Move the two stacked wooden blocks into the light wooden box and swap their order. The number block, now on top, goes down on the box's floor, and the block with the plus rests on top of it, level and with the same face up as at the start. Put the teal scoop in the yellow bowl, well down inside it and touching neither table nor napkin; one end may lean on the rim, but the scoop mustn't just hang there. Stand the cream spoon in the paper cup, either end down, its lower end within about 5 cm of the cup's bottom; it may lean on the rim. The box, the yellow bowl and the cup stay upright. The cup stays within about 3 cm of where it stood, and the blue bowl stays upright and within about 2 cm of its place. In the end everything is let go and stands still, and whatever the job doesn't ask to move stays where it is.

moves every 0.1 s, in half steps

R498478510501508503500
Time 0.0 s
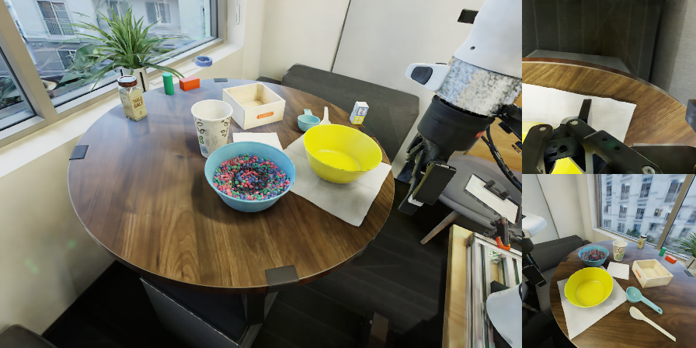C542 R564581330492599493462490408088e677484292

R496458518503516503500
R493446542506524507478
R492442561508530507478
R496452580509534505480
R497464588509534505491
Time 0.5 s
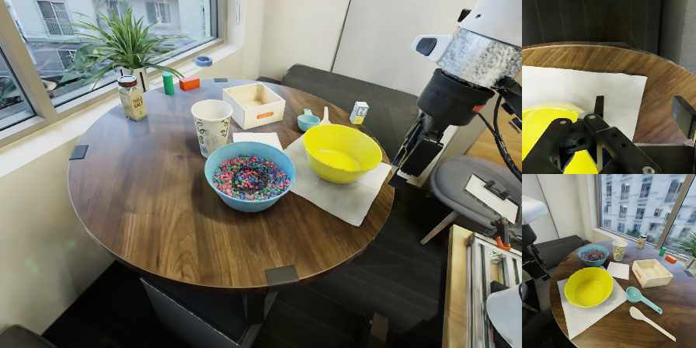C542 R561573339487599497449490414066e676484290

R495478594509534503500
R489488598511534504500
R484496601511534504500
R481502602509534503500
R485504603509534503500
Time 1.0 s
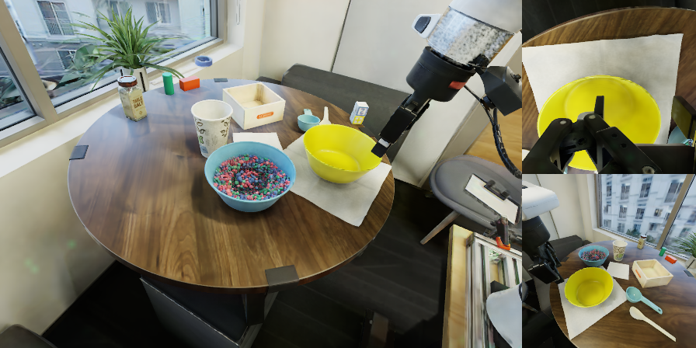C542 R559571355483598505433492426066e671482290

R489502605509534503500
R495502605511534504500
R499500604511536504500
R505500602512536502500
R509500602512534502500
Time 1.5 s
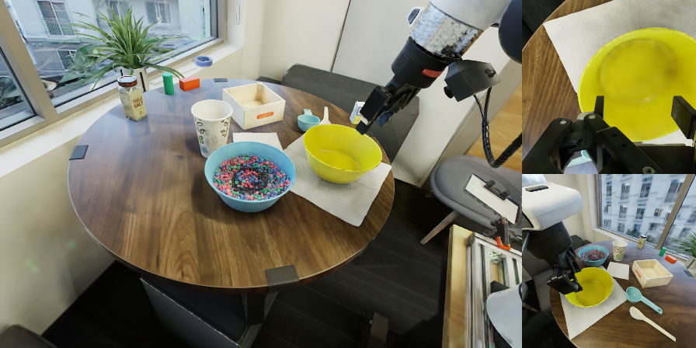C542 R559572373482597515420494441066e664480292

R514500601512534502500
R516502600512534502500
R523502598513534500500
R526502597513534500500
R529500594513534500500
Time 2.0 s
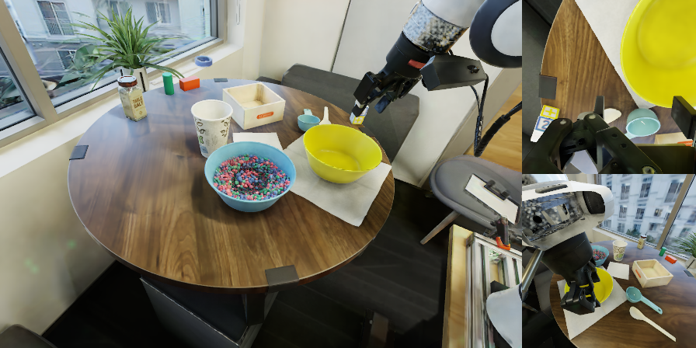C542 R563572390485596524409496458066e658479295

R532500593513534500500
R537500591513534500500
R539500589511534500500
R542500588511534498500
R541500586511534498500
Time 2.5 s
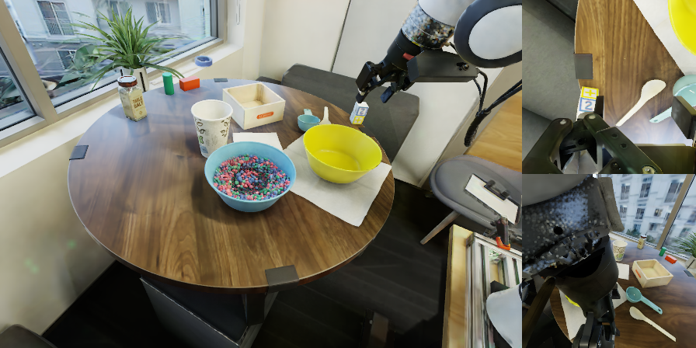C542 R571572405491594533403498478066e653479298

R527502564509524499500
R523504558509522499500
R522504551509520499500
R522504549509520499500
R519504541507516498500
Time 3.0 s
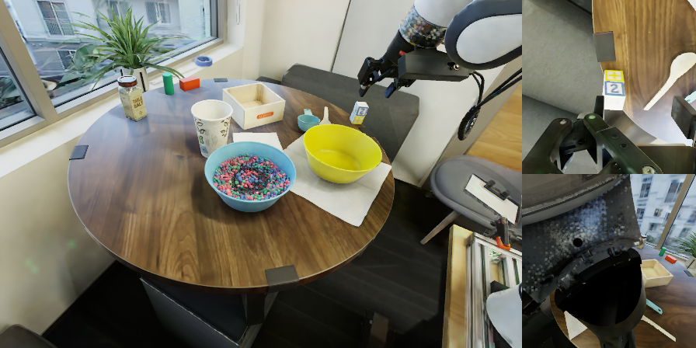C542 R576573415496592538400499491066e650478301

R515506535507514498500
R512508532507512498500
R509510527507512498500
R510512525504510500500
R509510522504510500500
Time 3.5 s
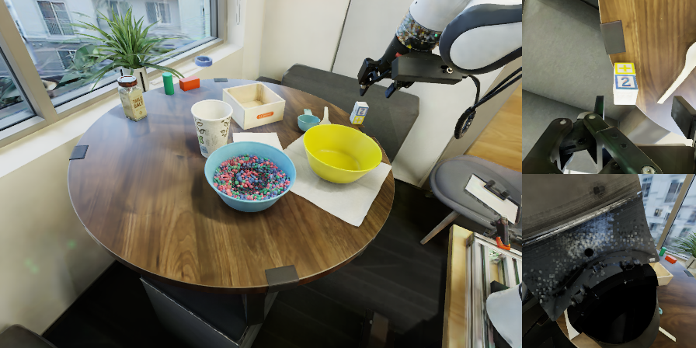C542 R578574419499592540400500498066e648478303

R509510522504508500500
R509508522504508500500
R506506517504506500500
R503502514504504500500
R500500511
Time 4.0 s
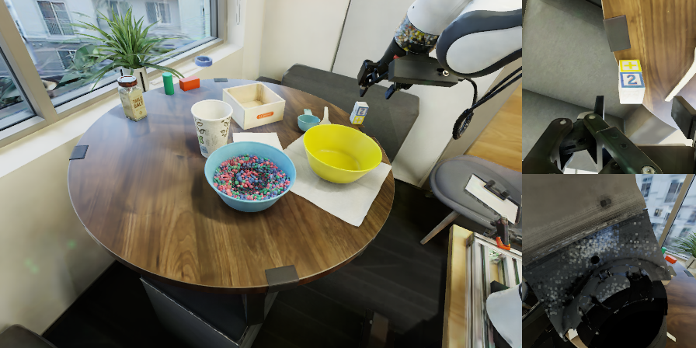C542 R580576421500591541400500501066e647478305

R501498509
R502498507
R502498507
R502500507
R500500504
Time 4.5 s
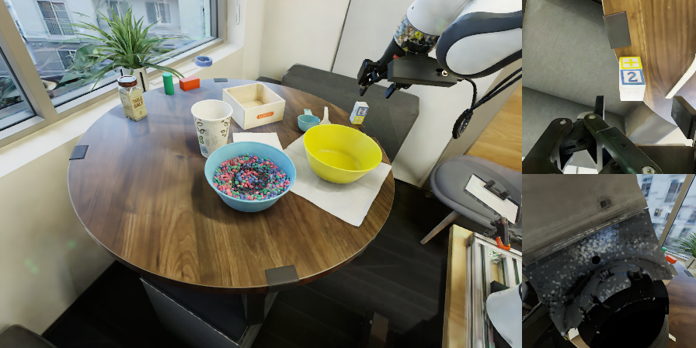C542 R580576422500591542400500501066e647478305

hold
hold
hold
hold
R497514518500498500485
R494528538498498499485
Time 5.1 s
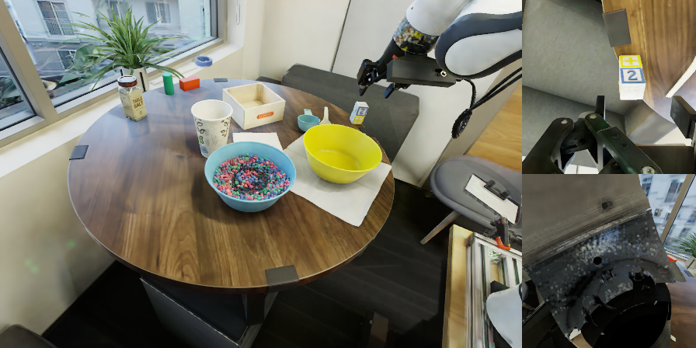C542 R579576423500590543400500501060e646479306

R494552545498496499487
R495570547
R496572535
R497564525
R499544515
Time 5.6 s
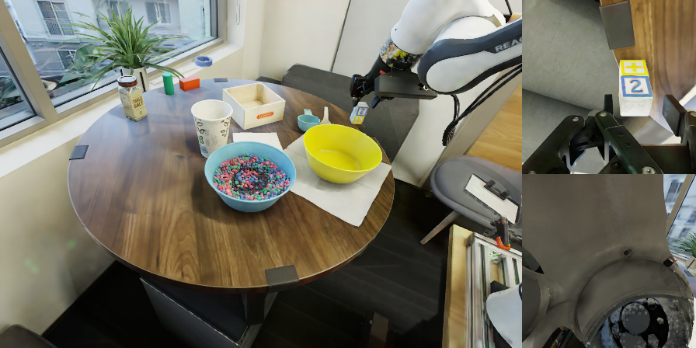C542 R579588429500591542400500500051e642480315

R500528511
R502512507
R504504506
R505500504
R506498502
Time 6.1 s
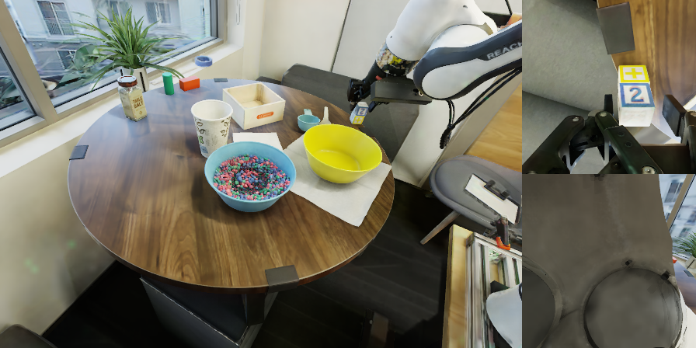C542 R578590430500591542400500500051e641480318

R506498502500500500460
R504498501500500500460
R504498501500500500460
R501498498500500500461
R493476497501496498470
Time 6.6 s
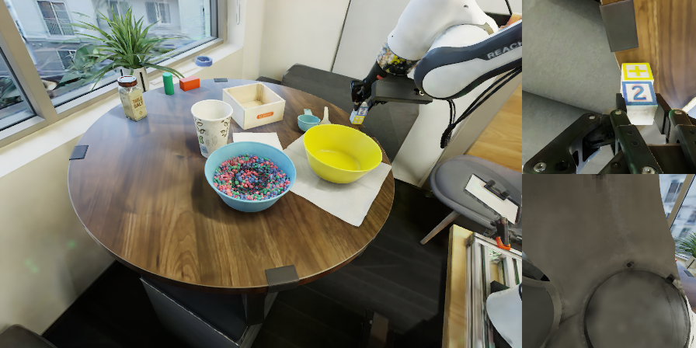C542 R579590430500591542400500500030e641480318

R486454497501490498470
R460446498501480498470
R440446495499470497490
R424458491496464499490
R414470489495460496490
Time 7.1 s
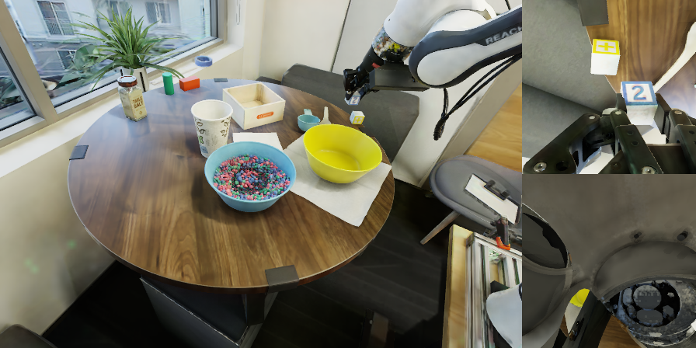C542 R569582431493590544401499486030e640480318

R411482492495458496490
R406492495495458496490
R402496500495458496490
R399498501494458498490
R396496504494456498490
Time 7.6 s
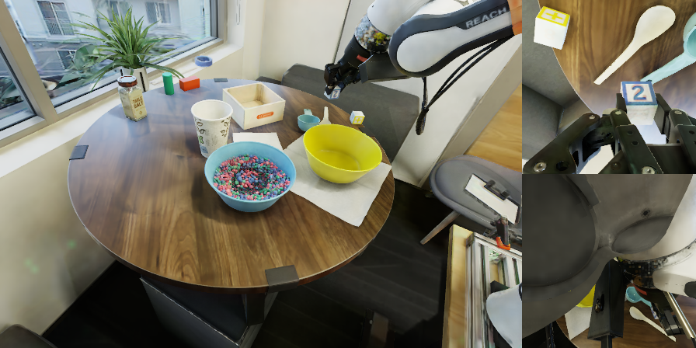C542 R553579431484590541408501462030e636482321

R394496503494456498490
R394496503496456499490
R392496503494456498490
R393496501494456498490
R393494501494456498490
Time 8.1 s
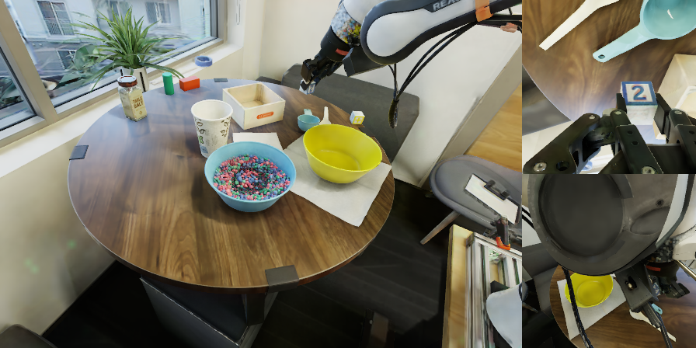C542 R535577432474590536421501439030e630485328

R394494499494456498490
R394494499494456498490
R394494499494456498490
R392494498494456498490
R391494500494456500490
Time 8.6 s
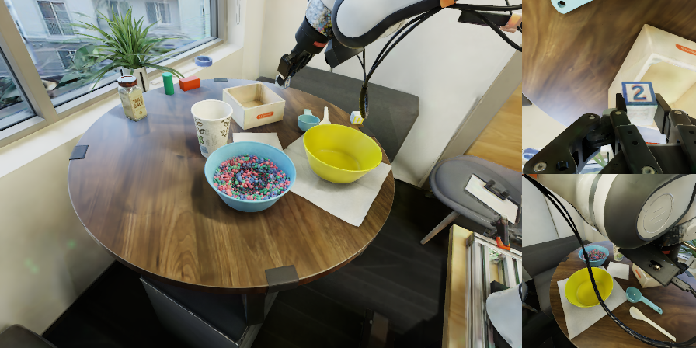C542 R517575432467590529438503421030e623490336

R393496501492456499490
R419498500492466499490
R427500501494470500490
R434500499493472502490
R436500495493472502490
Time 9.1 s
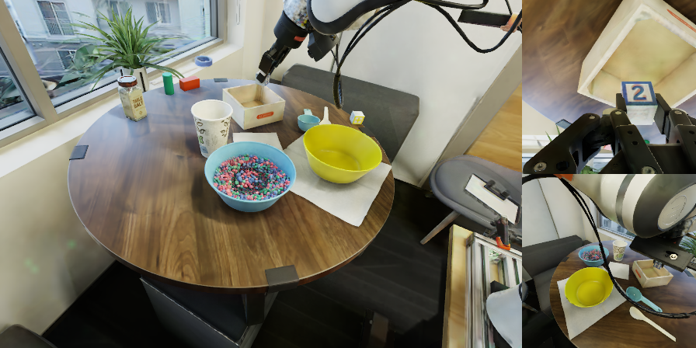C542 R503575433463590522454503411030e617496343

R445498492493476502490
R453502493493480502490
R460506492493482502490
R465508491493482502490
R470510489493484502490
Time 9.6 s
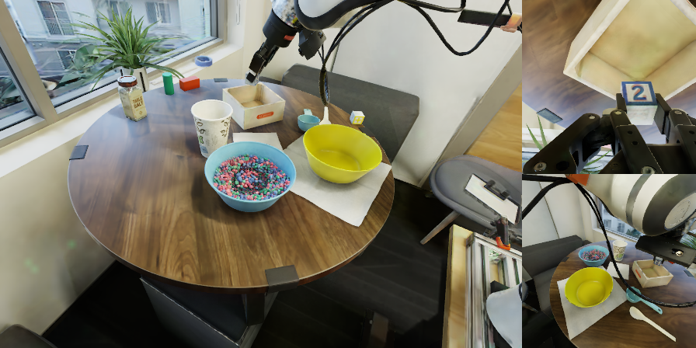C542 R497576434461590519463503407030e613501347

R470508489491484501490
R473508488492484499490
R473506488493484502490
R477504487493488502490
R483502487493492502490
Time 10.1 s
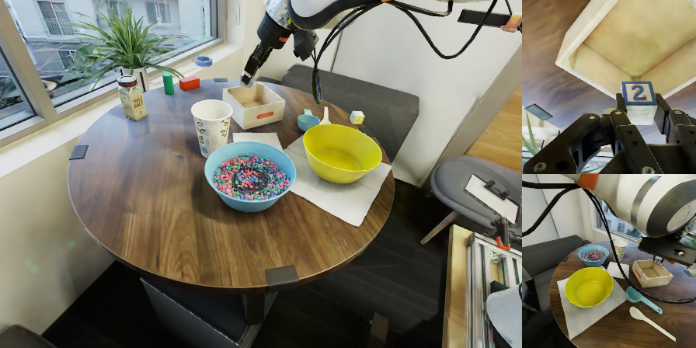C542 R494577434461591516468503405030e611504349

R490500488493494502490
R492498486493494502490
R493498485494494500490
R494498483494494500490
R494498487494494500490
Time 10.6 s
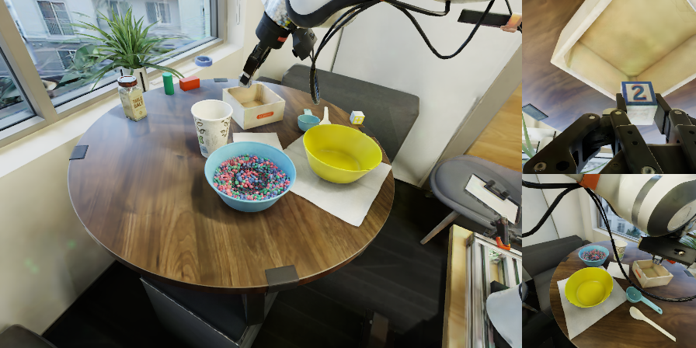C542 R493577433460591514470501405030e611505349

R496498492
hold
hold
hold
hold
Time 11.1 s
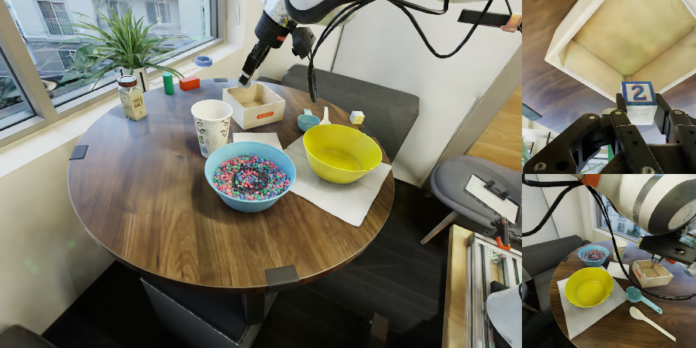C542 R492577432460591512471500404030e611506350

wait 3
R506524496500492500490
R511548489500484500490
R511566489500486500490
R509572493502492501490
R506564496
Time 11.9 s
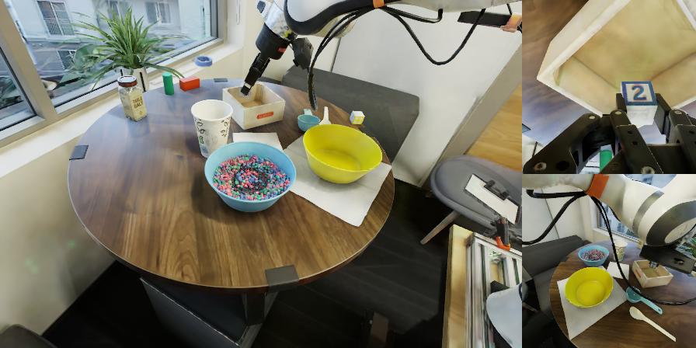C542 R493585432460591508478499403030e611507352

R501550496
R501538496
R501528496
R503524497
R503522499
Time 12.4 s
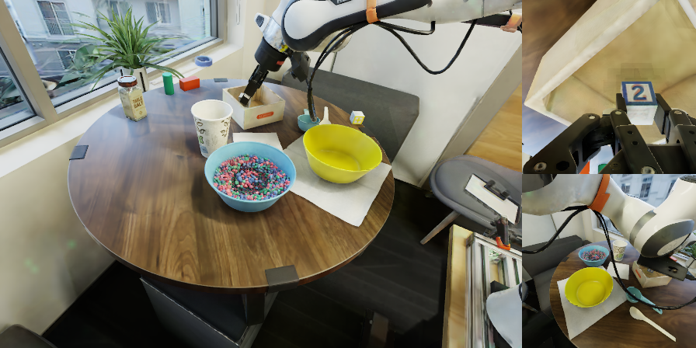C542 R493592431460591508478499402030e610509353

R503520499
R503522499
R503522499
R504520500
R504514500
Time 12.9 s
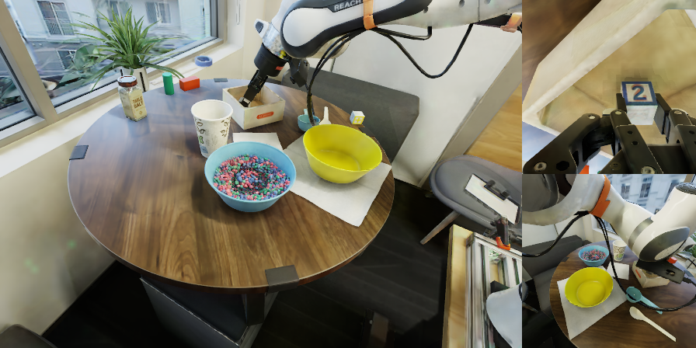C542 R493595431460591508478499402030e610510354

R504508500
R504504500
R504504500
R505504498
R507502498
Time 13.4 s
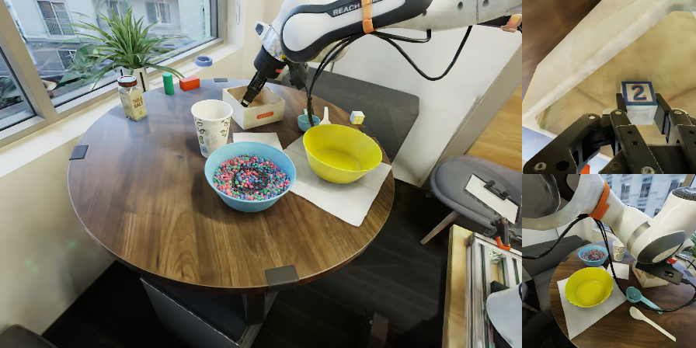C542 R492596431459591509478500403030e610510354

R508500496
R510500497
R510500497
R508500496
R505500498
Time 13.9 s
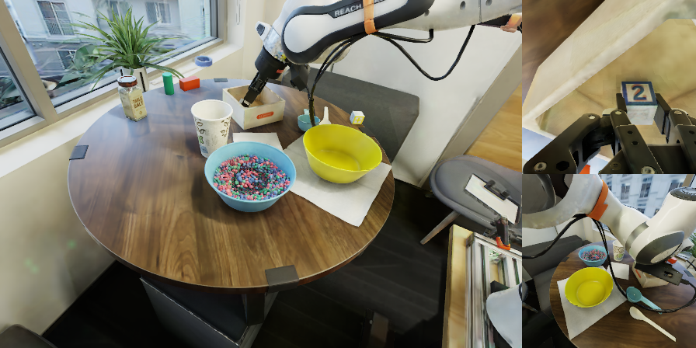C542 R493596431459591510478500403030e610509353

hold
hold
hold
hold
R498498499498500499514
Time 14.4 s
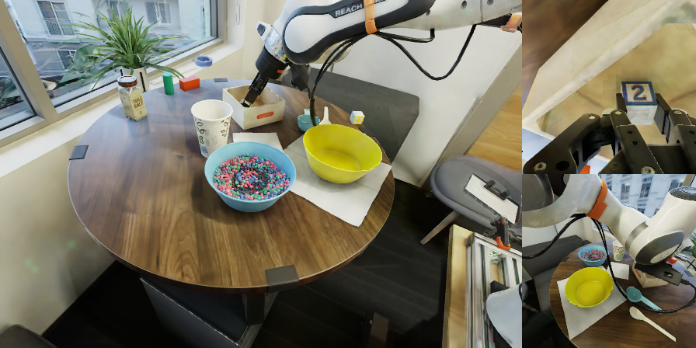C542 R494596431459591510478501403030e610508353

R498498499498500499512
R498474499498500499512
R498450499500500500507
R511428500500512500500
R525414501500524500500
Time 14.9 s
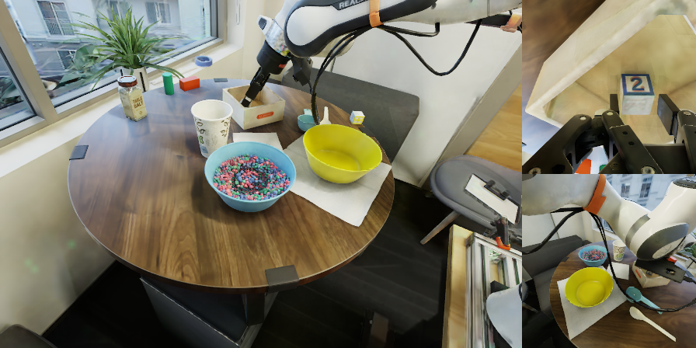C542 R495591431460591511476501403042e611506351

R549426499498534499524
R569442492498540499524
R587462485498544499522
R595474484497544501513
R595482484499546502500
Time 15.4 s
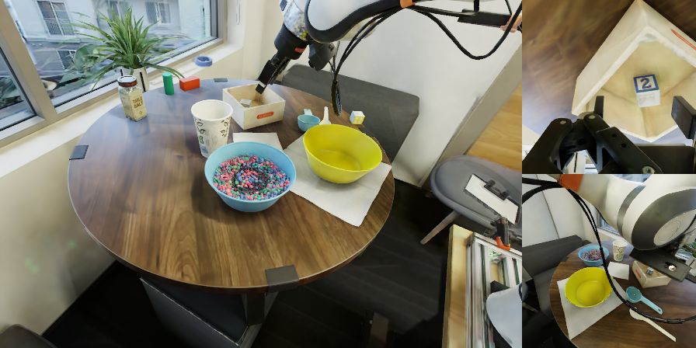C542 R508582432464591519454500411067e617497343

R596486483501546503500
R594490482503544503500
R592490481503544503500
R590492482504542501500
R590492482504542501500
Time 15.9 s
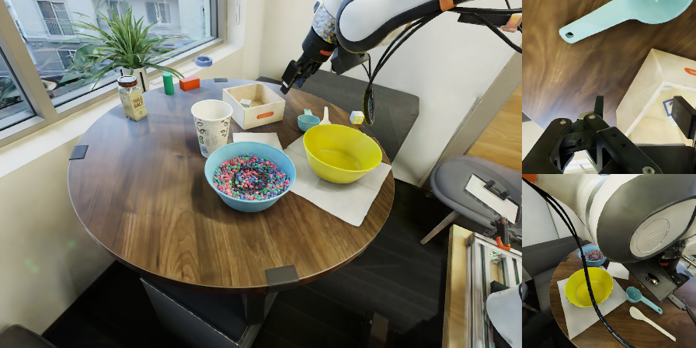C542 R526581431470592526432499427067e625488334

R587492483506542502500
R585492485506542502500
R583492484506542502500
R580492485506542502500
R578490486506540502500
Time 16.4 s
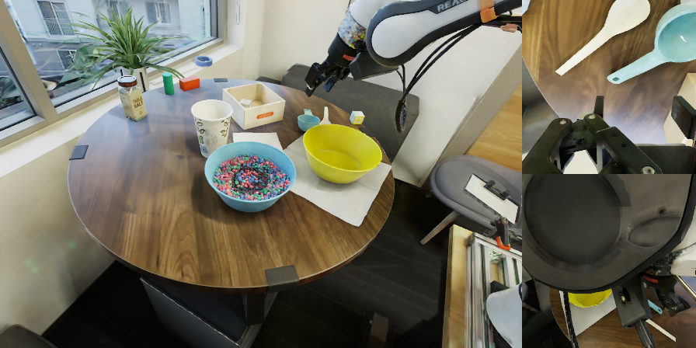C542 R545581430480592533415500448067e632484326

R578490486506540502500
R577490488507540505500
R577490488507540503500
R576490490507540503500
R576488492506538502500
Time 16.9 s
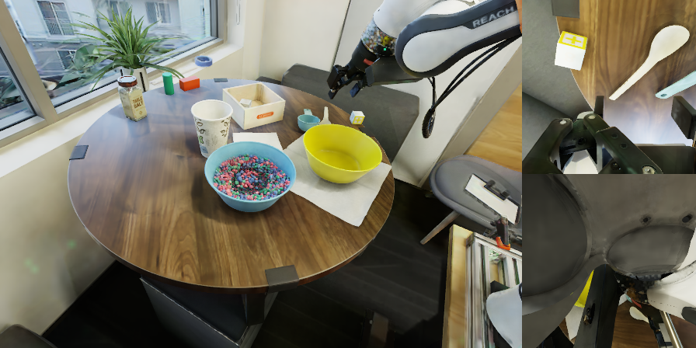C542 R562582429489592538404500471067e639481319

R551488495506528502500
R546490496506524502500
R541490498504522500500
R539492499504522500500
R532490501505518498500
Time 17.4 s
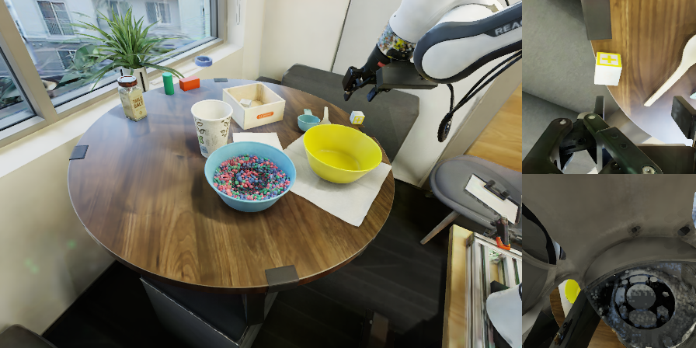C542 R573582427494592540401499487067e643480315

R525494503505516498500
R518496503505514498500
R513498505505512498500
R509498505505512498500
R508496507505510498500
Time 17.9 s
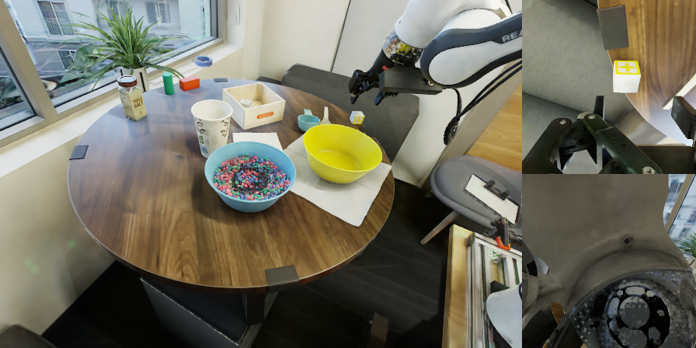C542 R578584427498592540400499496067e644479314

R508496507505510498500
R506494507505508498500
R502492507505506498500
R497488507505504498500
R493486508505502498500
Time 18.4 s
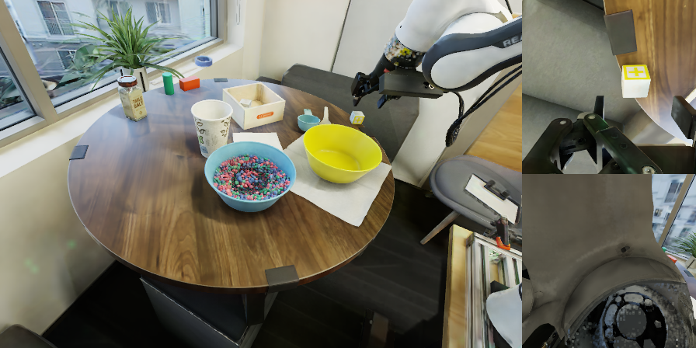C542 R580586426499592540400499500067e644479314

R492484510505502498500
R490484509505500498500
R490484509505500498500
R490486509
R491490507
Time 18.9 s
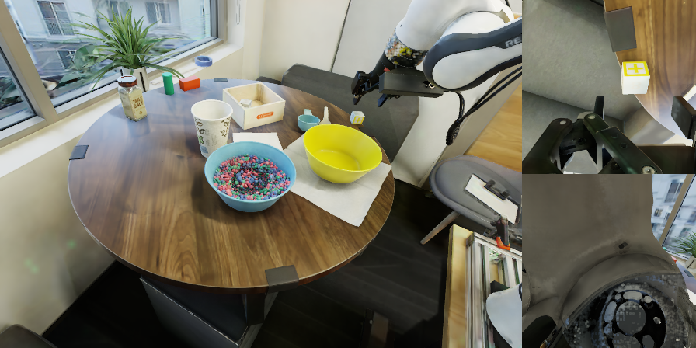C542 R580584427500591541400500500067e644479313

R493492508
R495496507
R496500505
R499504504
R497506501
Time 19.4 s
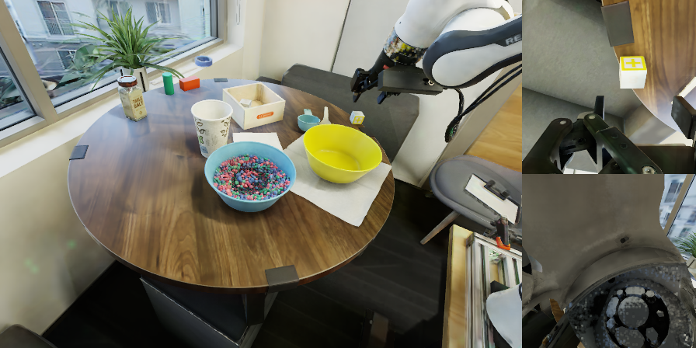C542 R579583427500591542400500500067e644479313

R497506501
R497506501
R497506501
R497504501
R497502503
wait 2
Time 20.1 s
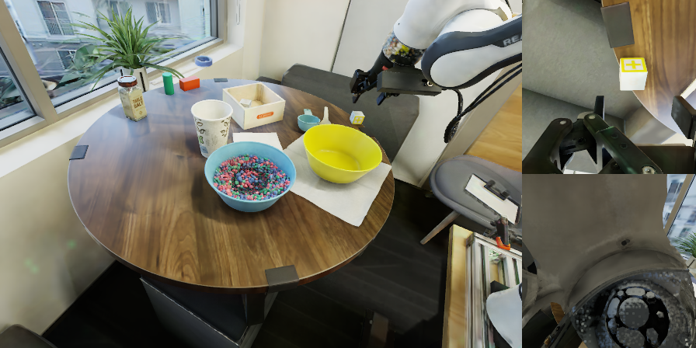C542 R579584427501591542400501500067e644479314

hold
hold
hold
hold
R499520502502500501486
R500540506502498501486
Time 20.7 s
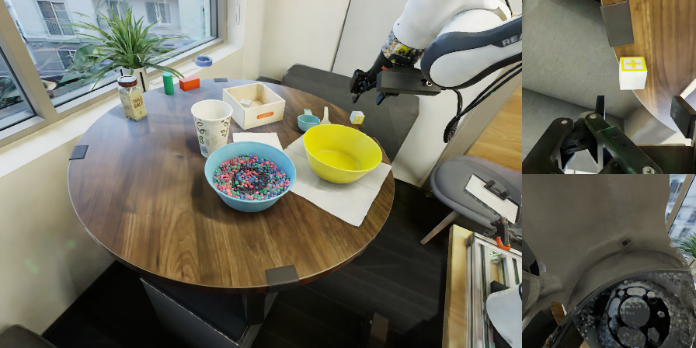C542 R579584428501591542400501500060e643479314

R499560508502498501487
R498572510
R499566508
R500554506
R501538503
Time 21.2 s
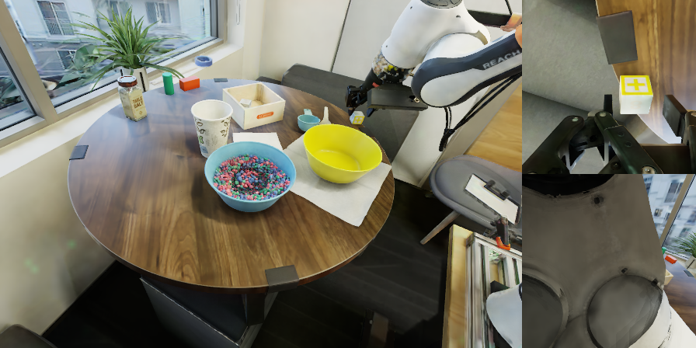C542 R578595429501591542400502500052e640481321

R501526503
R504514501
R504506501
R504502500
hold
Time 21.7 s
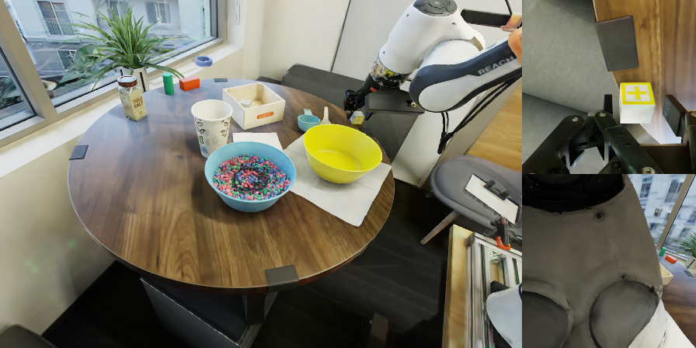C542 R578597430501591542400502500052e639481322

R503500499501498503460
R503502499501498503460
R505502498501498503460
R505502498499498502460
R503478497500496500470
